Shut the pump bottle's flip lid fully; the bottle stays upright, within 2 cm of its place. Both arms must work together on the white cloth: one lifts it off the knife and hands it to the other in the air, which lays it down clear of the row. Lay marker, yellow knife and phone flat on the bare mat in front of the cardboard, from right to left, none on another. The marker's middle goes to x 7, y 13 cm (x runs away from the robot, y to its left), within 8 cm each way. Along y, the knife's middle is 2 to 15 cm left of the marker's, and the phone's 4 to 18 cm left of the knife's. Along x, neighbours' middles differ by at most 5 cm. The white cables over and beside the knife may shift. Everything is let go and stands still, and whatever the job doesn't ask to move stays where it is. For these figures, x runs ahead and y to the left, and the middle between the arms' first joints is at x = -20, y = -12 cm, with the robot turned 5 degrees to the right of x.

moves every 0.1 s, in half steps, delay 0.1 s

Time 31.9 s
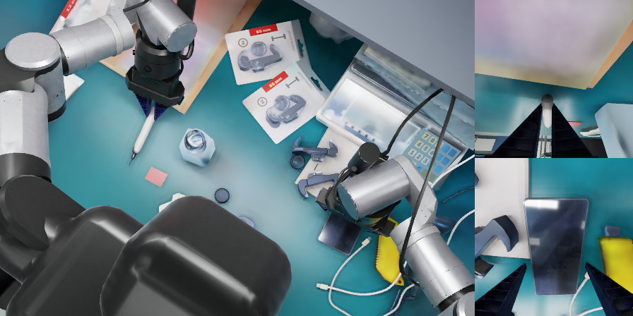C577 R558820290500600500590500455091e580724238 L455819344485593465592500462016e423726333

L502506499
L502508499
L502508499
L500500500
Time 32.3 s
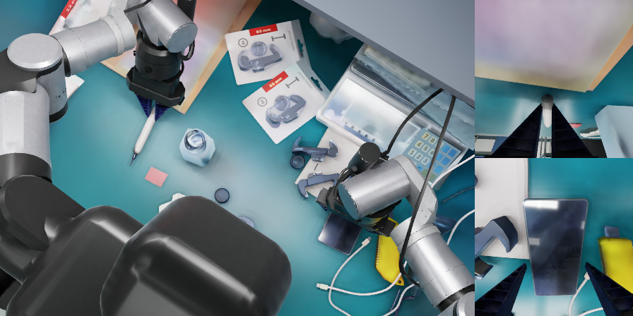C577 R558820290500600500590500455091e580724238 L455820344485592465592500462016e424727333

hold
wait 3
L500498500
R500500500500500500460 L500498500500500500516
R500500500500500500460 L500500500500500500516
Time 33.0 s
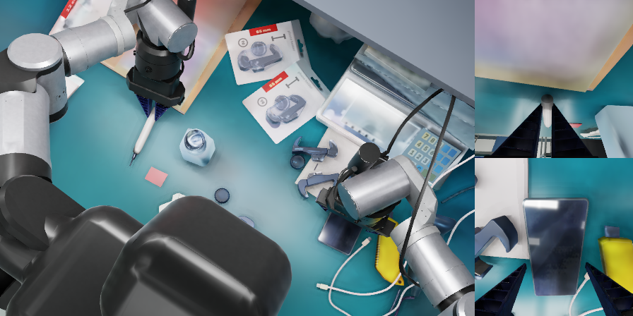C577 R558820290500600500590500455085e580724238 L455820344485593465592500461017e424727333

R500500500500500500460 L502500499500500500513
R500500500500500500460
R500500500500500500460
R500500500500500500460
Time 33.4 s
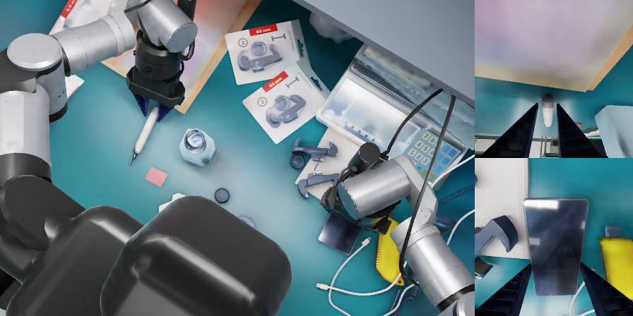C577 R558820290500600500590500455074e580724238 L455820344485593465592500461031e423726333

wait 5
R500478500 L500470500
R498456501 L500442500
R489440512502518499490 L508412501502492499500
R479440519502536499490 L518398497500486500500
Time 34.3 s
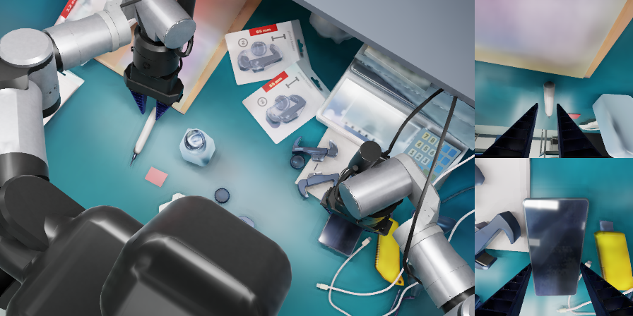C577 R557815289500600499588499453074e581722238 L455812344485592465593501463031e420723334

R467442526503546500490 L529400492500466497500
R459442531503552500490 L538408488500448497500
R452448533503552500490 L542416483502442499500
R455454534502552499490 L548422481502442499500e461452500
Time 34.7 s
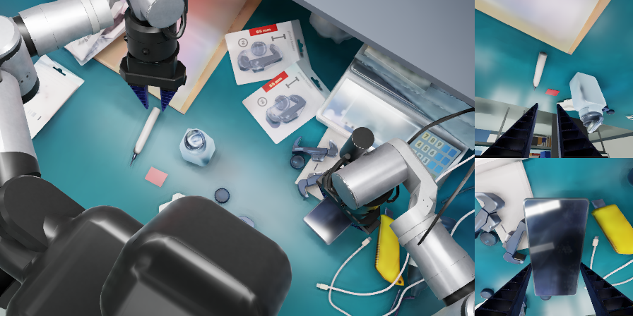C577 R551804294500600499566499425074e581720241 L461792341496592462600501492031e413714335

R454456535500552500490e479508529 L559438476502442499506e467458499
R451456539503552500490e477506533 L564450472502442499506
R453456540503554500490 L569466466500442497521
R455456537502552499490 L570476468502442499518
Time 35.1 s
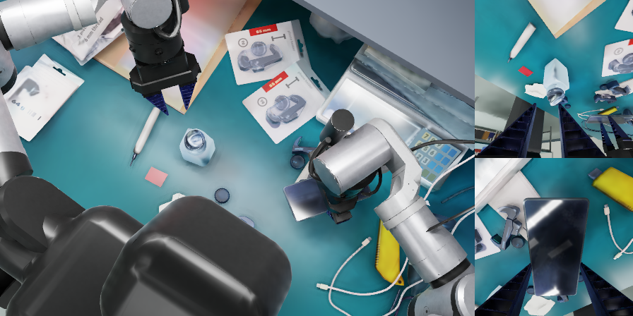C577 R541796300500600499531499405074e577721247 L473781336513593465593501537040e407707335

R451456539503552500490 L576488462500442500527
R453456538503554500490 L582494460502442499519
R454456539502554499490e477474540 L584500456502444499527
R454456539502552499490e477466543 L587502454499444498518e528528505
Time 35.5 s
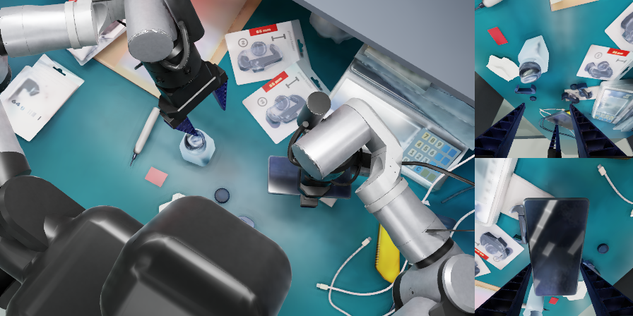C577 R531788307500600499490499400074e572720254 L490779330527593475567501574074e406707335

R464464532502542499490 L576500459499452498521e532532504
R470470523500534500490 L564498465500462497513
R485482513500518500490 L535498480502480499507
R496490508e501484504 L510500490
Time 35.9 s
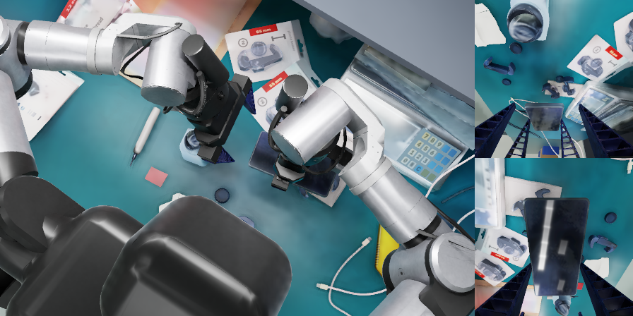C577 R524782312500600499463499407074e568715261 L504779323534593485539501592099e412712336

R501498502e506486501
R505498504
R504498502
R502496503
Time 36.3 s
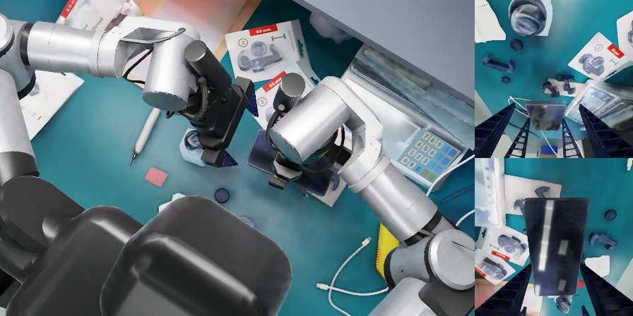C577 R524781313500600499462499407074e568714261 L504779322534593486538500592099e412712336

R501496502
hold
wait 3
L514504492
L531506485
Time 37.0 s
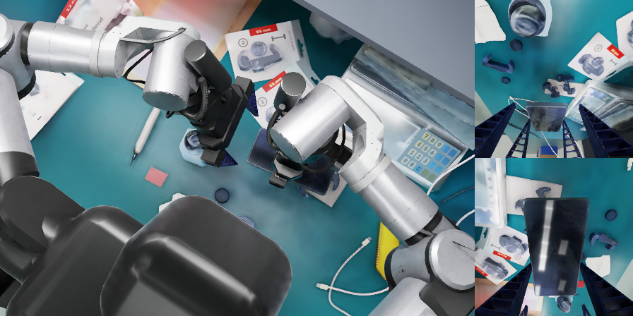C577 R524781313500600500462500408074e568713261 L505779322534593486538500592099e413713336

L542508483
L543510485
L542510483
L542510483
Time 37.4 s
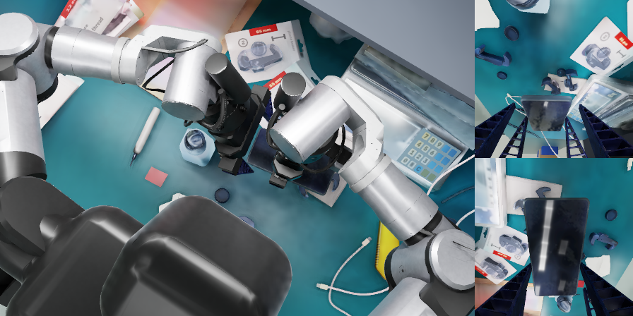C577 R524781313500600500462500408074e568713261 L513781318534593486538500592099e421716337

L525506490500500500460
L506502498500500500460
L500500503500500500460
L500500503500500500460
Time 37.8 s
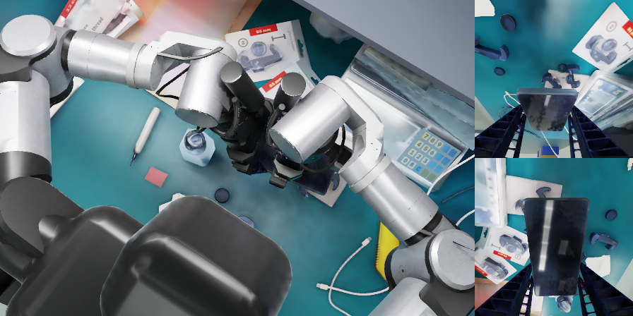C577 R524781313500600500462500408074e568713261 L517782316534593485539501592074e426718337

L500500503500500500460
L500500503500498500460
hold
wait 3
R500502500500500500518
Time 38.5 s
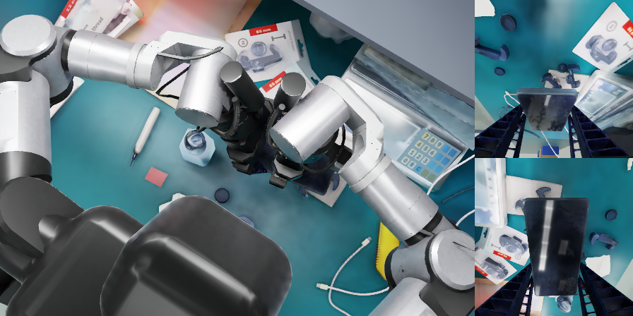C577 R524781313500600500462500408074e568713261 L517782316534593485539501592074e426718337

R500502500500500500518
R500502500500500500516
hold
hold
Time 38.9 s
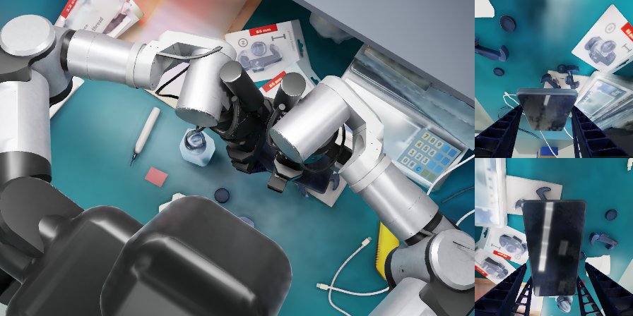C577 R524781313500600500462500408090e568713261 L517782317534593486538501592074e425718337

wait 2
R523484491 L477498509
R545468481 L452498519
R560480475500480500500 L422494528500518500490
R560504470500456500500e543476460 L406486527500536500490
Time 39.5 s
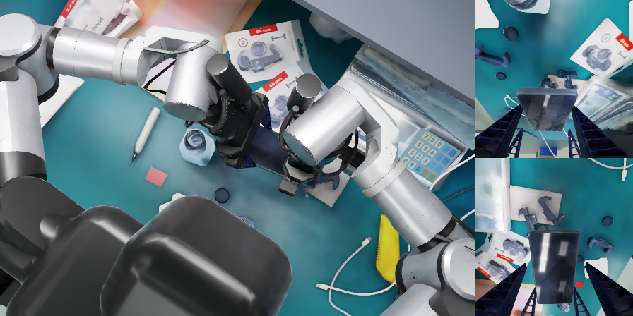C577 R530778311500600500465500406090e572711258 L510782319533593484541501591074e419715336

R561522469500446500493e539482458 L398482532502542499490
R561528469500442500493 L397482531500546500490
R558534467500442500491 L398484532500546500490e447476483
R559536466500444500495 L398482532500546500490e454480483
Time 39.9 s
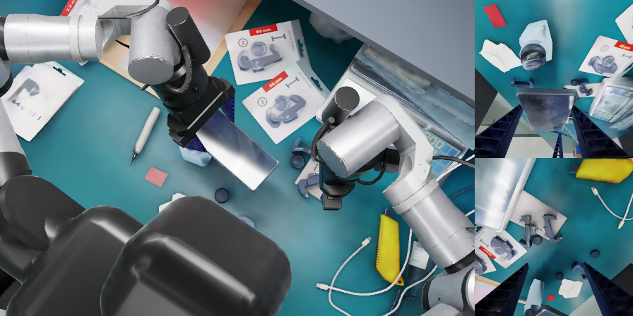C577 R542782305500600500505500400083e579709250 L489778325527593474569500573074e404708334

R558534467499442498493 L395490532500548500490
R559534469497442500495 L394498533500550500490
R560534470498444501492 L394512530500550503490
R560536468500444500495 L396522529500550503490
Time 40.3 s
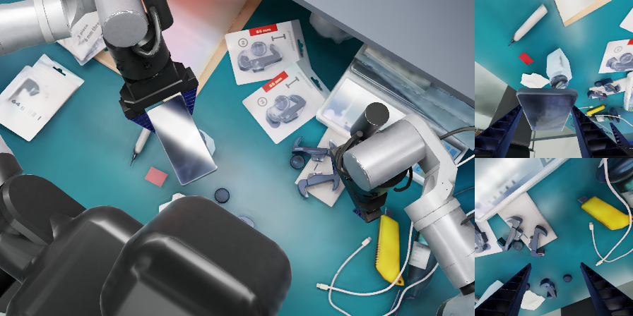C577 R554789298500600500548500413075e583710243 L468777331516593466591500542074e397704331

R559536466500444500493 L401536526498550501490
R560534468499442498495 L401548526498550501490
R561534469499444498493 L404558523498550504490
R560534468500444500495 L407562521498548504490
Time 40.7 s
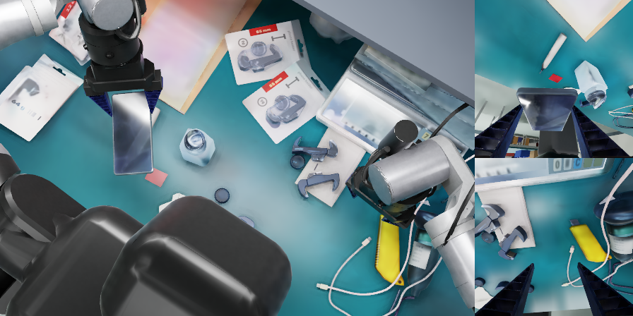C577 R566796292500600500581500442067e586710236 L448784337502593463600499505074e395705330

R559536469498444501493 L409562517498548501490
R557536470499444498495e505514472 L408562518498548501490
R546540475499458498495e501520477 L411562519497548502490
R537544479500472500500 L411564519498548504490
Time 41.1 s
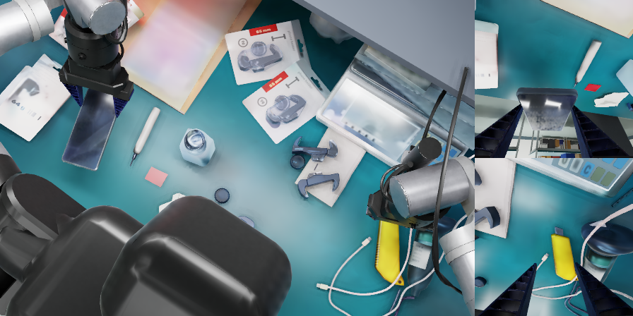C577 R577803286500600500598500480059e588712231 L430797341489593465595500468074e395709329

R520554491500486500500 L435564511500532503490
R508564494 L459564504498518501490
R498540497 L480562499498508501490
R502512496 L489562498
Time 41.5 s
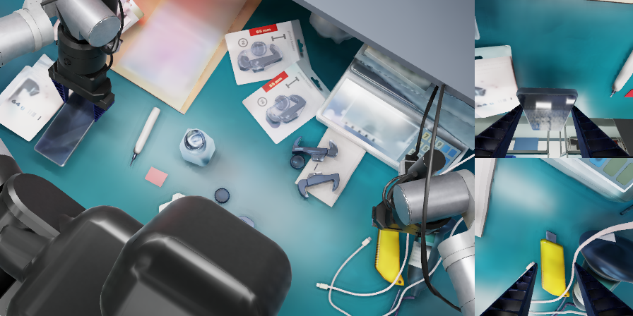C577 R580813285500600500600500490057e587716230 L419810344481593468586500449074e395714328

L495536496
L493512497
L494500499
L496500498
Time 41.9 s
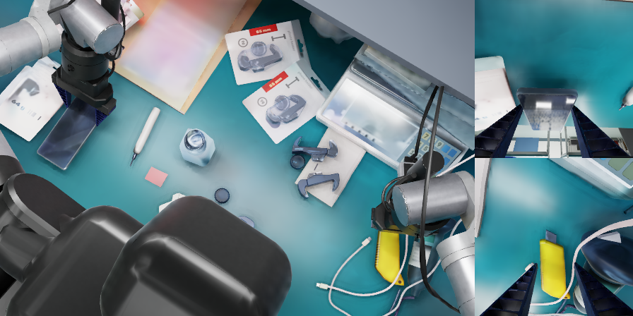C577 R581814284500600500599500490057e587717230 L418816344480593468586500449074e397718328

hold
L496500498
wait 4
R489508495500498500500 L500506500
R481518491500494500500 L500514500
R482524488 L500518500
R490524492 L500518500
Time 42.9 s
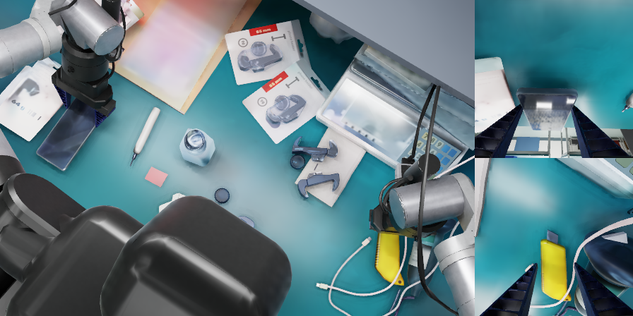C577 R580816284501600500600499491057e586718229 L418818344480592468586500448074e398719328

R495522496 L500512500
R498520497 L500506500
R496512498498500501460 L501502502500500500516
R496506498498500501460 L501500502500500500516
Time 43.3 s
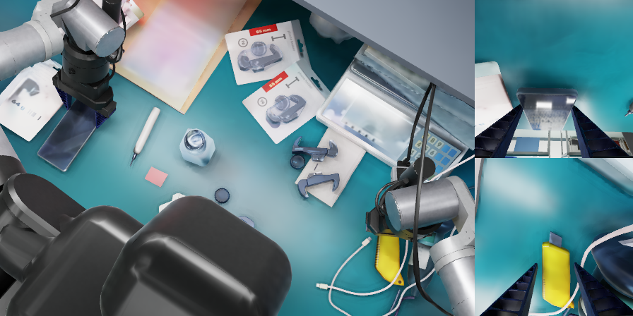C577 R579819283500600500600500492050e586720229 L418819344480592467586501448074e399720327

R496502498500500500460 L501500502500500500514
R496502498500498500460
R496502498500498500460
R498502497500500500460
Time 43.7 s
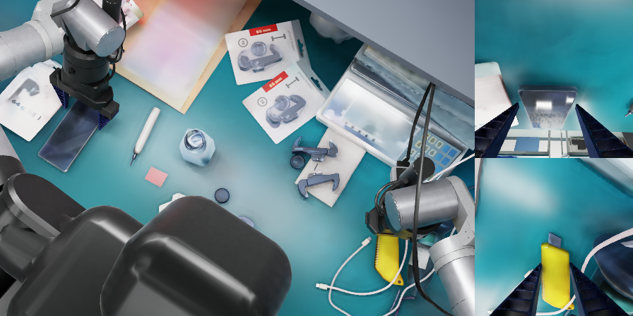C577 R579819283500600500600500492043e586720230 L418819344480592467586501448088e399720328

hold
hold
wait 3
R497486502510500500490 L500472500
R493472507520500498490 L500446500
